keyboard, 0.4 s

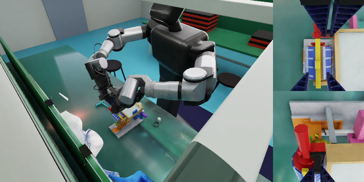R -141 693 645, 28 91 -29, 73 0 68, 10. L -106 657 579, -31 88 37, 73 -3 68, 27. Camera 871, 0 65 76, 100 0 0

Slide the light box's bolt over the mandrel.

R> a2 f1 s1 x10 L> x1
